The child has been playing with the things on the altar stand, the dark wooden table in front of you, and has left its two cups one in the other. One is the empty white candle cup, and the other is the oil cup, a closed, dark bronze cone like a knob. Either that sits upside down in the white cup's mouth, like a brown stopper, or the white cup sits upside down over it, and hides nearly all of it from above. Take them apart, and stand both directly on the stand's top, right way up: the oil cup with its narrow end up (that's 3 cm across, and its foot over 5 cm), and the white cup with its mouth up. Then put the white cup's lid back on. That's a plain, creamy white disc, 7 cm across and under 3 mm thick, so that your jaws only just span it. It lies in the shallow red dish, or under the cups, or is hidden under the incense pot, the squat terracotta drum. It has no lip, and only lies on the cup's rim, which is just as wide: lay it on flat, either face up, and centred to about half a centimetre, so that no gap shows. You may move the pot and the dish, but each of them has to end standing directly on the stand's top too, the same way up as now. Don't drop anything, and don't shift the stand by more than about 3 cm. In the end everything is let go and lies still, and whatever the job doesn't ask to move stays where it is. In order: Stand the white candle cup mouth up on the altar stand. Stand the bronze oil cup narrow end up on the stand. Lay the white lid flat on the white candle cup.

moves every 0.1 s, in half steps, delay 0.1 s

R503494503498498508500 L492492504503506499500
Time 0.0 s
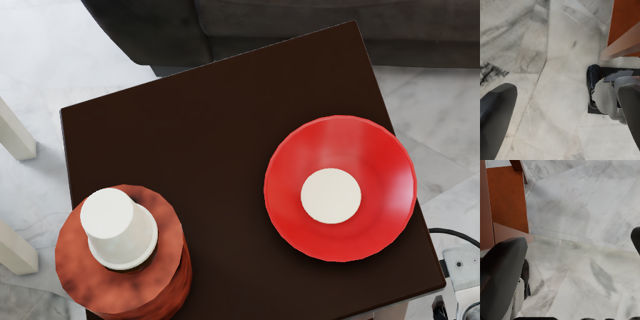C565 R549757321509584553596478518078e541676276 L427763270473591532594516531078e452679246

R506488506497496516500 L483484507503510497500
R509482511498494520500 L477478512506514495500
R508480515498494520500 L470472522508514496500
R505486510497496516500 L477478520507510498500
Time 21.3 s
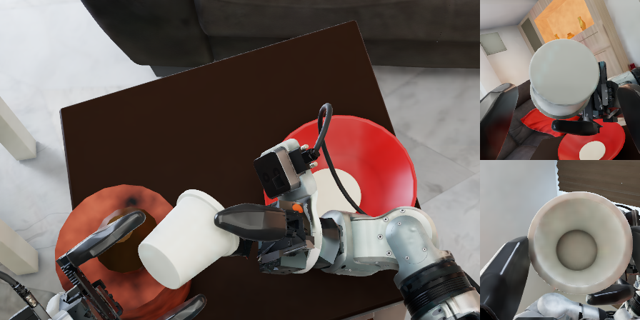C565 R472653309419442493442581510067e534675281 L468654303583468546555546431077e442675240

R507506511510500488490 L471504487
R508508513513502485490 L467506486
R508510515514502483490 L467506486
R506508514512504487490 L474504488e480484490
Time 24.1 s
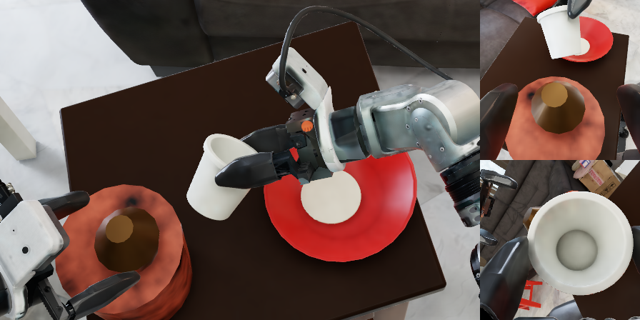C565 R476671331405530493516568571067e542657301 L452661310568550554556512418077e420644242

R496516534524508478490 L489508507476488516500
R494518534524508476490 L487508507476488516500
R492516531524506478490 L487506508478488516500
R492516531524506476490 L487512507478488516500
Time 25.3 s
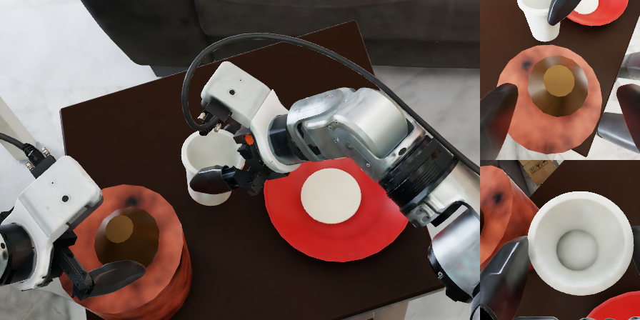C565 R470686339426566515541526588067e533655303 L451666312549578539564498423077e421638255

R496508526520506483490 L494490506
R497504524519506485490 L496492505
R499506525519506485490 L497494503
R499508523519506487490
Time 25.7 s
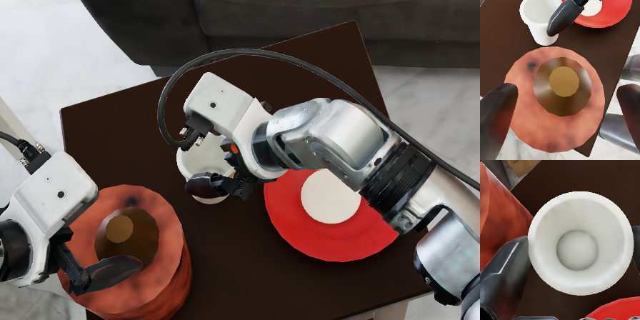C565 R468690341433571522544514589067e530655303 L451665313548578540565499424077e421637255

R499506523517506486490
R499502523516504488490
R502500521516504490490
R504500522513504493490
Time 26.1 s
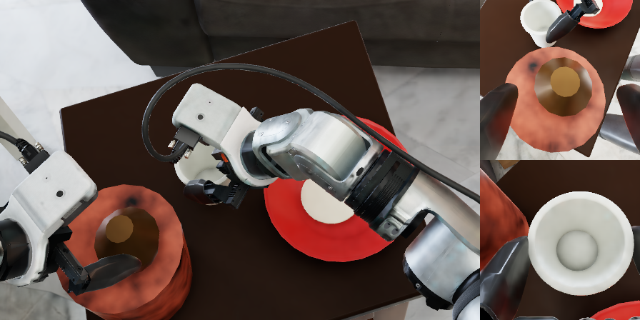C565 R468693341439575526545506589067e528655303 L450665313548578541565499424077e421637255

R502498520509504499490
R503500518506504500490
R501498517508504500490
R503502516506502500490
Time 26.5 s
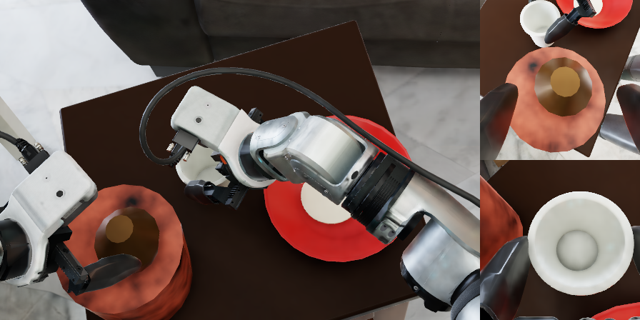C565 R468694342440575528546503589067e527656303 L450665313548578541565499424077e421637255

R503502516506502500490
R503502516506502500490
R503502516507504498490
R504502514506504500490
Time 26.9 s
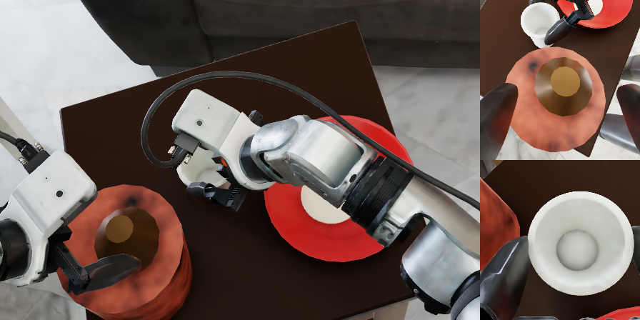C565 R468696342440575529546503589067e527656302 L450665313548578541565499424077e421637255

R504502514506504500490
R505502516506504500490
R505500516507502498490
R503500516505502497490
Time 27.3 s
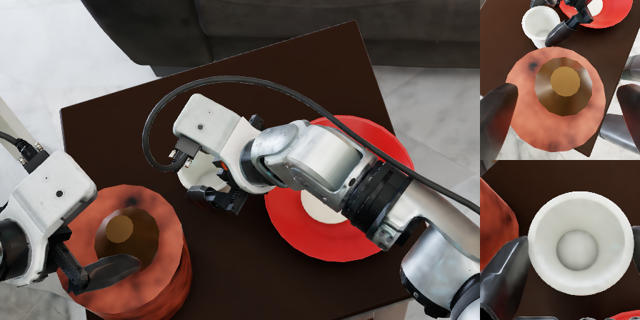C565 R468698342440575529546503589067e527657302 L450665313548578541565499424077e421637255

R502496513
R503494516506502500490
R504492514506502500490
R504492514506502500490
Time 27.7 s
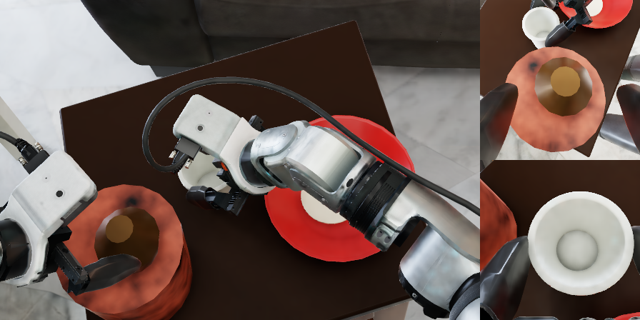C565 R468698342440575529546503589067e527657302 L450665313548578541565499424077e421637255

R506492514504504499490
R505492512
R501494509
R501494509
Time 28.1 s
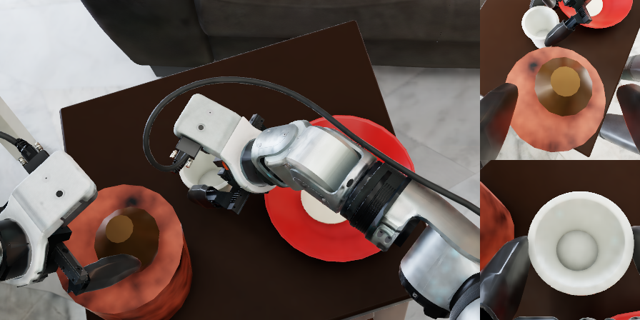C565 R468699343441575530546501589067e527657302 L450665313548578541565499424077e421637255

R500494506
R499494504
R497496501
hold
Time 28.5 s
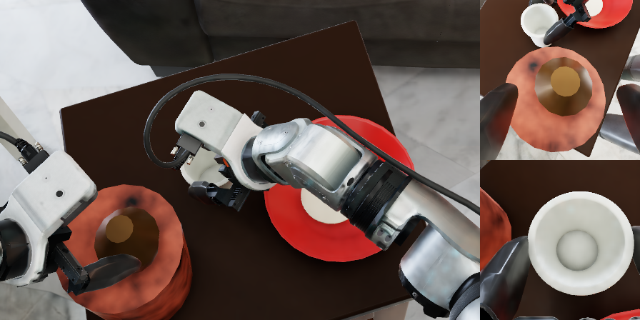C565 R468698344441575531547501588067e527657302 L450665313548578541565499424077e421637255

hold
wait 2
R498500499500498500514 L503512503
R498500499500498500511 L505522506
R500500500500500500509 L508532507
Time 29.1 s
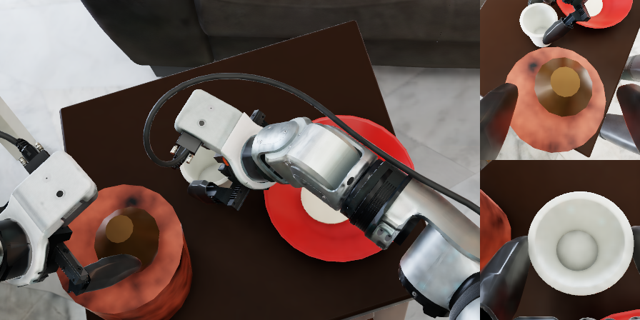C565 R468698344441574531547501588068e527657302 L450665313548578541565499424077e421637255

R503504499 L508536507
R503504497 L509532505
R503504497 L507532504
L510534503
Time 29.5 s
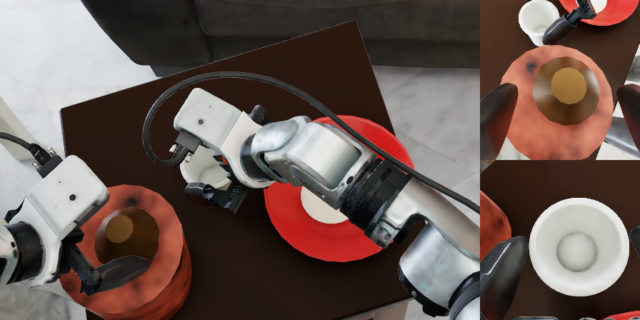C565 R468697344441574531547500588077e527657302 L451671314548578541565500424077e421641255

L510536503
L510532503
L507530504
L506520502
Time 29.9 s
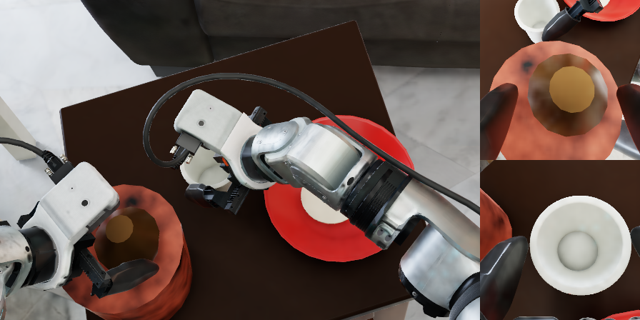C565 R468698344441574531547501588077e527657302 L452676315548578541566500425077e422643256

R502494501 L506512500500502500460
R503486499 L505506497500502500460
R505482497 L505506497500502500460
R501480496 L505506497501502498460
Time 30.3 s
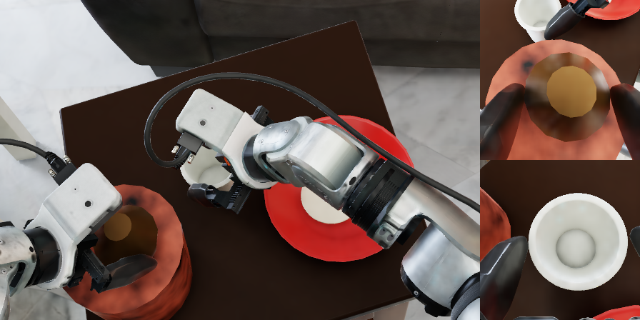C565 R469697344441575531547500588077e527657302 L452677316548578541566500424065e422644256

R501480498 L505506497498500499460
R501484498 L503506497
R503484499 L504506495
R500482500 L503506497
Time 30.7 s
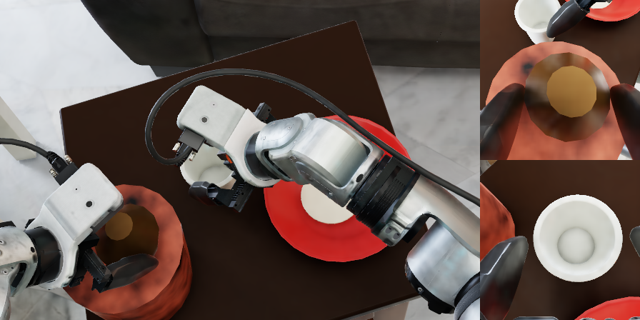C565 R470695343442575531547500588077e528656302 L453677316548577542565501424065e422644256

R500484500 L503506497
R498484499 L501506496
R498482499 L501506496
R500482500 L501506496
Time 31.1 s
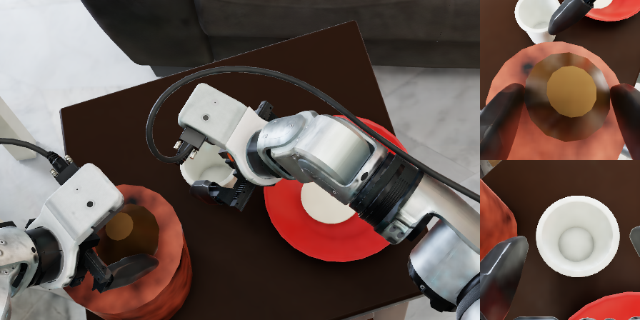C565 R470693343442575531547500588077e529656303 L453677316547577542565501424065e422644256

R499482502 L501506496
R497484501 L501506496
R497484501 L501504496
R500482500 L501504496
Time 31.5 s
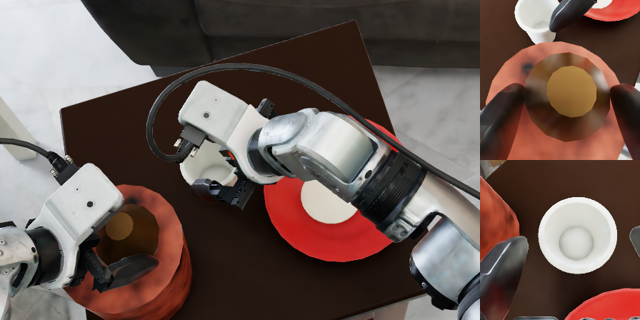C565 R471691342442575531547500588077e529656303 L453677316547577542565501424065e422644256

R500482500 L501504496
R497484501 L501504496
R497488501 L501504496
R497490503 L501504496
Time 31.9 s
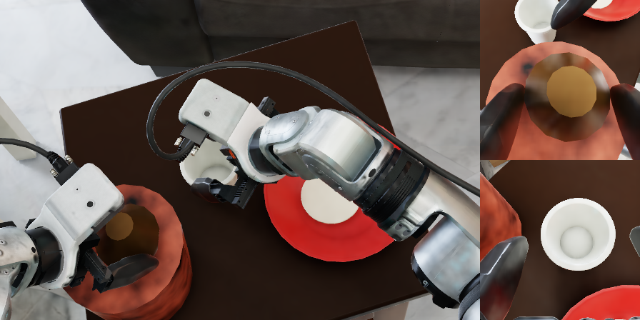C565 R471690342442575531547500588077e530655303 L453677316547577542565501424065e422644256

R497490503 L501504496
R497492503 L501504496
R497492503 L501504496
R499494502 L501504496
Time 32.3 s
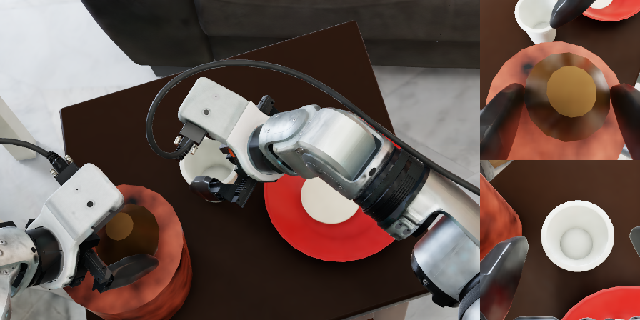C565 R471689342441575531547500588077e530655303 L453677316547577542565501424065e422644256

L501504496
L501504496
L501504496
L501504496
R507500498 L501494496
R516500497 L501480496
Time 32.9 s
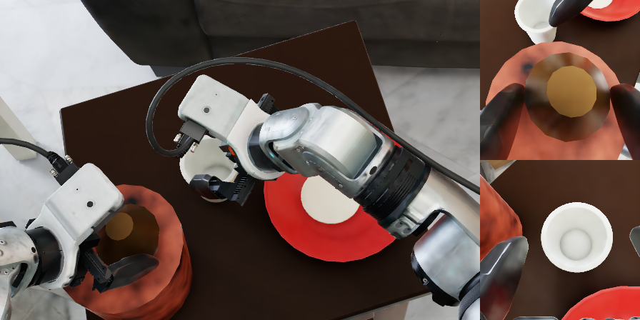C565 R471689343441575531547500588077e530655303 L453677316547577542565501424065e422644256

R521500494501502503500 L501470498
R519504491 L502464501
R519504493 L513464504507500498490
R521504494500504500500 L522468503509498497490
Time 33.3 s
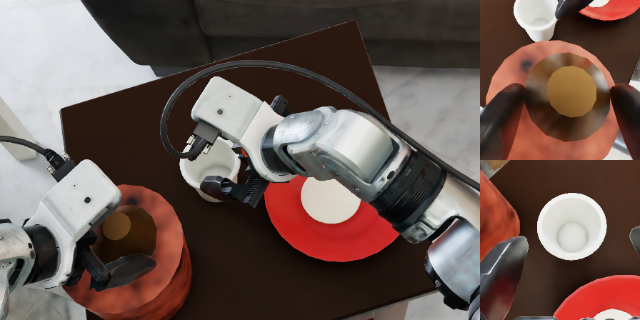C565 R474689342441574532548500588077e533656303 L453675315547579540566499425065e422643257

R523508494 L532468504512496495490
R521508492 L535470502510496495490
R518506495 L529474503508498496490
R519508493499502502500 L527478502508498496490
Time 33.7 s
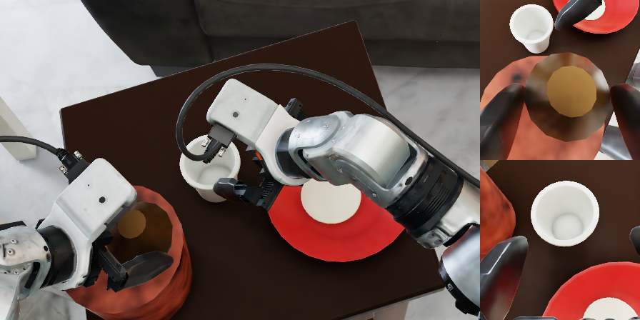C565 R478689341441574533549500587077e536658301 L458672314547577543568499427065e423644258

R521510494499504502500 L530480503509498497490
R523510493 L535478502510498495490
R523508494499504502500 L533480502509496497490
R518508495 L522482503507496498490
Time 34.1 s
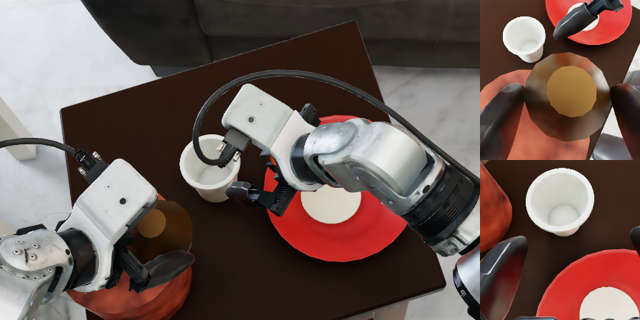C565 R481690341441573534551500586077e539659300 L463671314548575546569500428065e424647260

R518508495500504500500 L523486501507498498490
R521510494 L525488501507496498490e502500507
R527514494500504500500 L534488500508498494490e505504510
R523512494499504502500 L532490499506498495490
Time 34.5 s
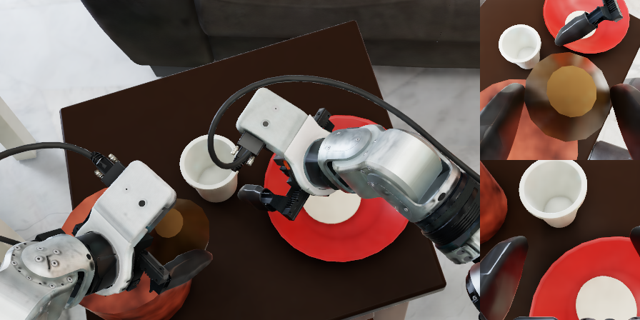C565 R484691340442573536552500585077e541661298 L466670314547574548571501430065e426650262

R523510494499504502500 L535494501508498494490
R523510493499504502500 L532498499508496496490
R525512493499506502500 L532500497508496496490e503504503
R523512494 L528498498507496498490e494490500
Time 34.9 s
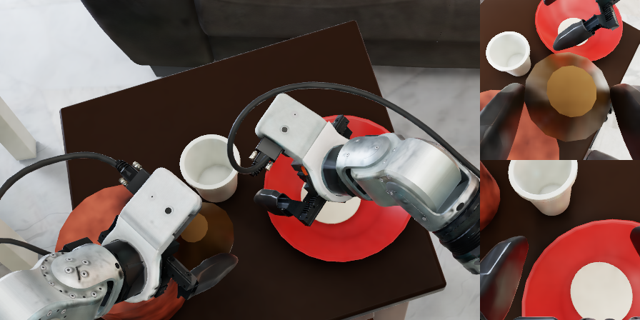C565 R489693339442573537554500584077e545662296 L473672313547572551573501432065e429654265

R523510494502504501500 L528504496
R523510494 L537506497504498493490
R521510494502504501500 L532508497504496495490
R523510494 L533510496504496495490e502502501
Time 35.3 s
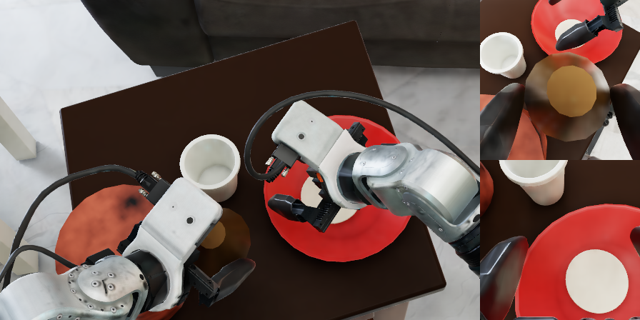C565 R493694338443572539556500583077e549663293 L476674313545572553575502434065e429654264

R518510495499504502500 L526506498503496497490e496494499
R518508495 L525510495503496497490
R516510495499504502500 L526512496503496497490
R517510493 L525516495503494497490
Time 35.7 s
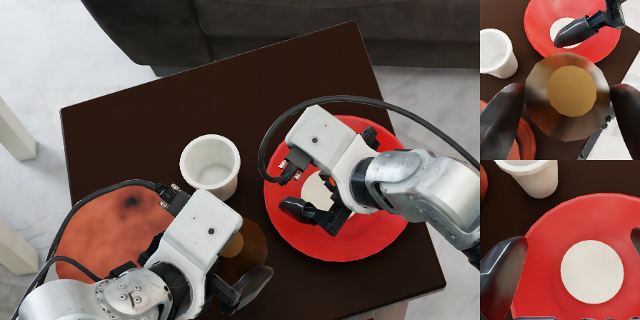C565 R496695338443572540558500582077e551664291 L480678312543571555577502436065e430655264

R517510493 L525516495503494497490
R518510495500504500500 L525516495503492497490
R519510493 L524516497503492497490
R514508496 L517508499503496497490
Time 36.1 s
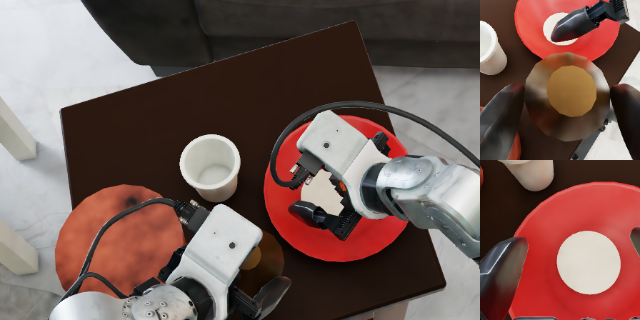C565 R498696337444572541559500581077e553664289 L484682310541572556580502440065e432660263

R514508496 L511510499503494499490
R514510494500504500500 L511514499502490501490
R519510493 L514522496500490500490
R518510495 L513522498500490500490
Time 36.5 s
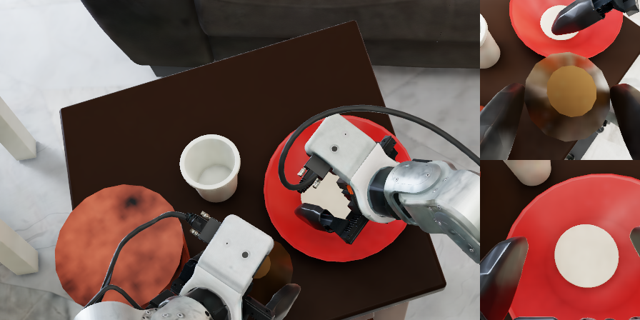C565 R500697336444571542560500580077e554665288 L485686309538572558582502443065e435663262

R518508495500504500500 L511524499500488500490
R518510495 L511524497500488500490
R516510495 L509524499500488500490
R514508496 L503520503497488501490
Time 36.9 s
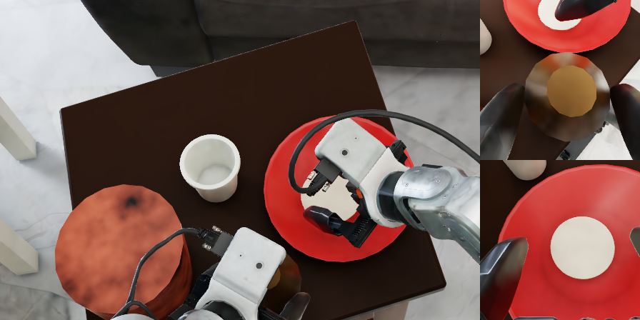C565 R502698336444571543561500579077e556665286 L487692307533574559586502449065e437667261

R509506497 L500518506497488501490
R507506498 L498518506496490501490
R507508498 L499518504496490501490
R507508498 L498514506497490501490
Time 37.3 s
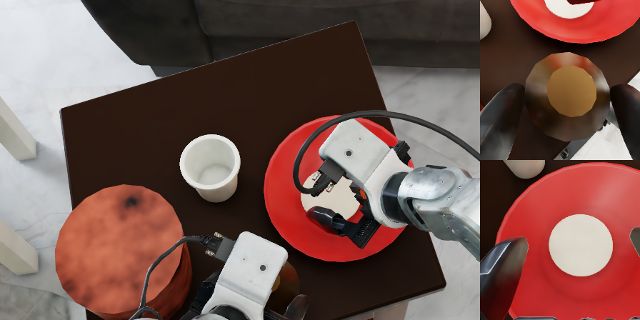C565 R503698336444571543561500579077e557665286 L486696308528576558589503455065e439669260

R508508496 L501512504498492499490
R505506497 L501510504498492499490
R503504499 L503508505
L505506504
